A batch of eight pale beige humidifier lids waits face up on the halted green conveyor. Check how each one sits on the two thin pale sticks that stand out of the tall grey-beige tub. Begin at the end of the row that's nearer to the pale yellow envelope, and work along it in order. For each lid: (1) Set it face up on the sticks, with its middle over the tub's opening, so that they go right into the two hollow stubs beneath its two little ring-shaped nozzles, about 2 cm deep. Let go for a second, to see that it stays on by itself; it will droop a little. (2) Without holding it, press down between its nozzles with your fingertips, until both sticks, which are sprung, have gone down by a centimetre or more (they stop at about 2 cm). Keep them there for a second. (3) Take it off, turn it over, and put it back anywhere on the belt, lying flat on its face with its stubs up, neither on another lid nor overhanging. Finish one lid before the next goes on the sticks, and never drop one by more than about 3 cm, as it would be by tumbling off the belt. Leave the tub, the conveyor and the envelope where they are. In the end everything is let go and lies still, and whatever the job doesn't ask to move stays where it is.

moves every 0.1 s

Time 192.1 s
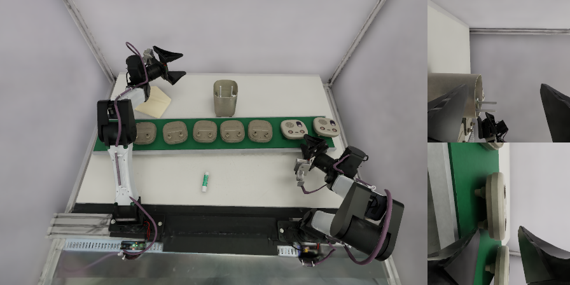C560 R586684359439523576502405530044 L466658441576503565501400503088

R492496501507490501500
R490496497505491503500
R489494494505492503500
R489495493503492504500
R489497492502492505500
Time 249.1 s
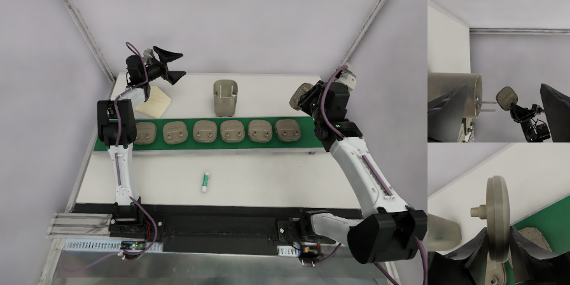C560 R583647378523535591580546462023 L466658441576503565501400503088

R558553461505538570490
R552555466508536565490
R547553473511535559490
R530543493511524543490
R517531510510514529490
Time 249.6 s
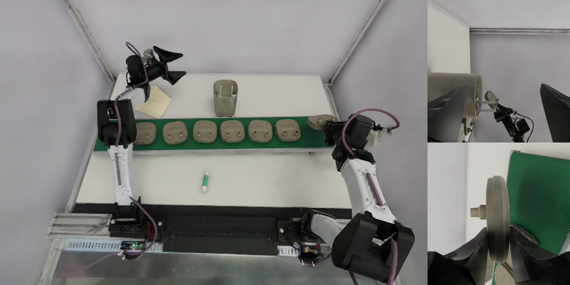C560 R606668366537552577510580441023 L466658441576503565501400503088

R505516521509504516490
R501511521508500509490
R500510515506499504490
R501510512504499502490
R500509508502499502490
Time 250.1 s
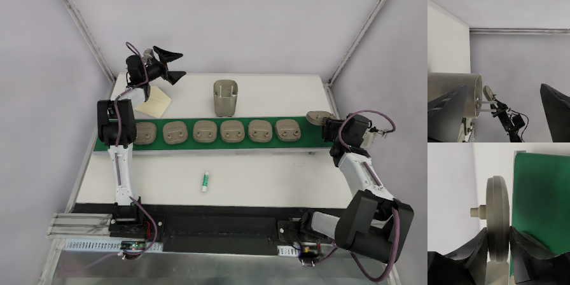C560 R608672373534551579500584446023 L466658441576503565501400503088

R499508504
R498505500
R497503499
R497504499
R497504499
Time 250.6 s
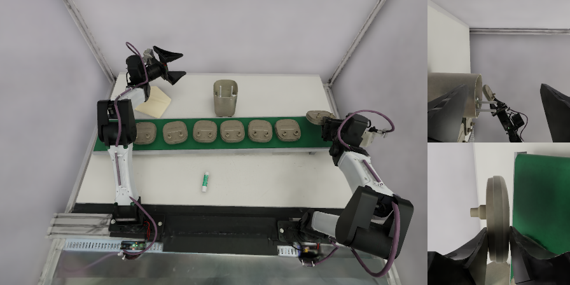C560 R608672374534550579500584446023 L466658441576503565501400503088

R498505498
R498505498
R499504498
hold
hold
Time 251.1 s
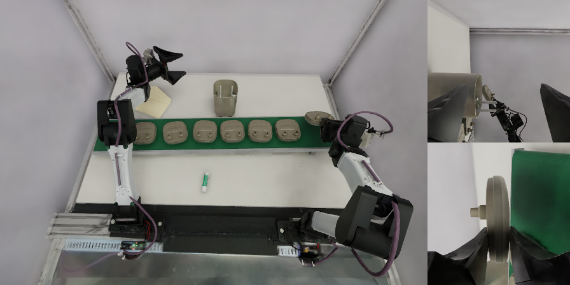C560 R607673374533551580499584446023 L466658441576503565501400503088

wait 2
R501509500
R500517500
R500526501501501500490
R500531502501502501490
R500524502502501501522
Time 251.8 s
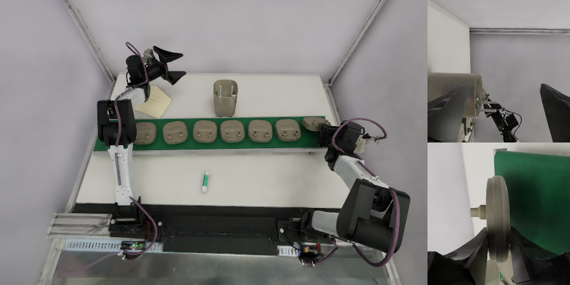C560 R607682373533552579498584446024 L466658441576503565501400503088

R500514502503501500522
R500511500502500499519
R499514496
R499513491
R500512487
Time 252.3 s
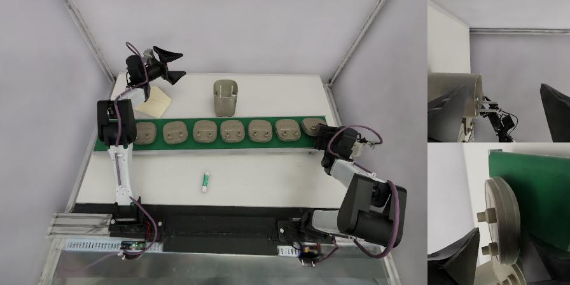C560 R607686372533549581498586449044 L466658441576503565501400503088

R500508479
R500503472
R498487471
R497476472
R495466473496498499500
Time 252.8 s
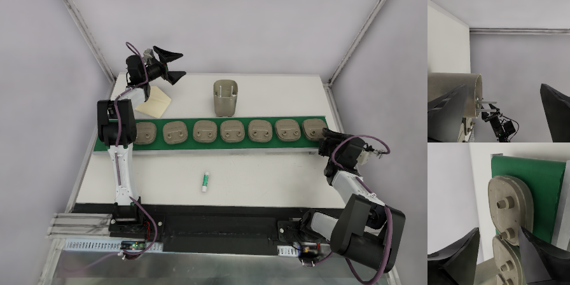C560 R608680364535544582497589454044 L466658441576503565501400503088

R494463472493498500500
R494466474491498501540
R494472477490498502540
R493495481488497503533
R493512486487497503506
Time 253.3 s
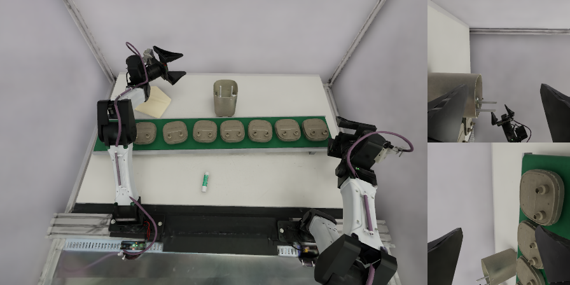C560 R609662358536541584498590456086 L466658441576503565501400503088

R493519490488497503500
R494515492490498502500
R495510494493498501500
R496508495494498500500
R497505496495499500500
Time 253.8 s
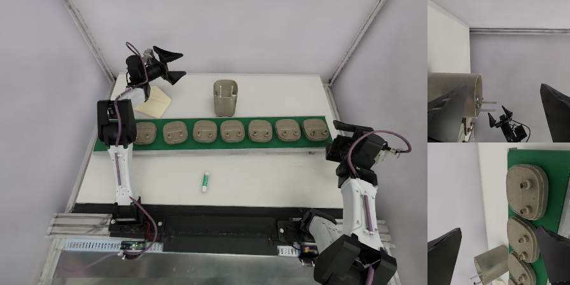C560 R607666356534548581497587450087 L466658441576503565501400503088

R498503498496499500500
hold
hold
R499502500
hold
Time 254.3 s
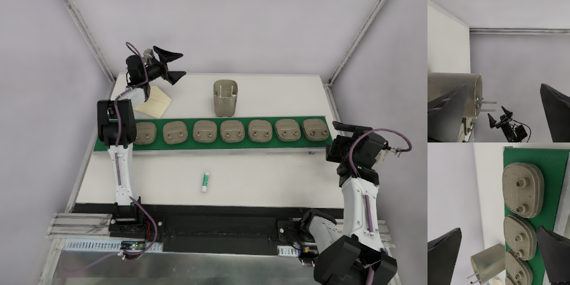C560 R607666355533550580497585448087 L466658441576503565501400503088

hold
hold
hold
hold
hold
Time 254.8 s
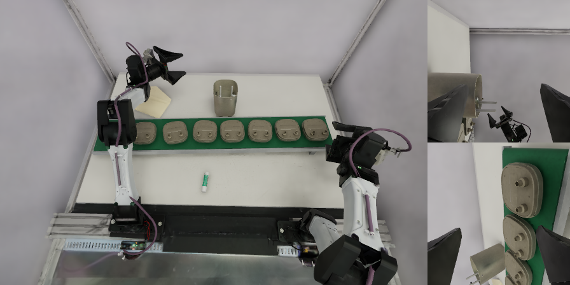C560 R607667355533550580497585447087 L466658441576503565501400503088

hold
hold
hold
hold
hold
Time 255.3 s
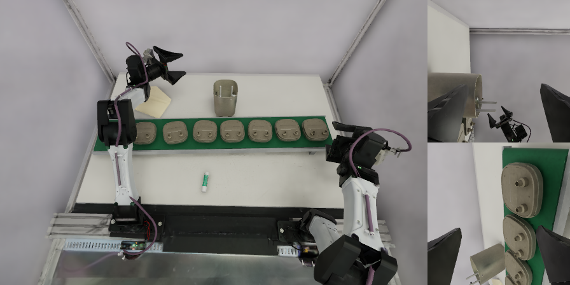C560 R607667355533550580497585447087 L466658441576503565501400503088

hold
hold
hold
hold
hold
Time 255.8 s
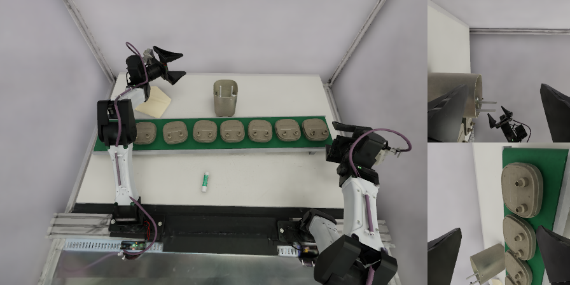C560 R607667355533550580497585447087 L466658441576503565501400503088

done
